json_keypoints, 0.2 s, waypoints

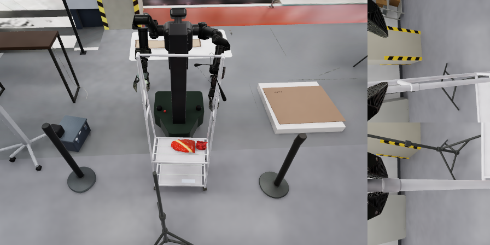R -771 -271 237, -82 4 -57, -6 -100 1, 17. L -622 321 306, -81 11 -57, -14 -99 1, 75. Camera -2101 32 1717, 63 -3 -77, -3 -100 1
{"right": {"points": [-672.1, -276.5, 305.5, -769.6, -253.1, 237.0, -771.6, -289.9, 237.2]}, "left": {"points": [-524.8, 307.8, 374.9, -628.7, 273.7, 306.5, -615.8, 367.4, 305.5]}}

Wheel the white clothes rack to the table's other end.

{"right": {"points": [-662.8, -306.8, 306.2, -760.6, -291.5, 237.6, -761.8, -311.4, 237.8]}, "left": {"points": [-524.6, 308.3, 374.4, -628.4, 273.7, 306.1, -615.6, 367.3, 304.7]}}
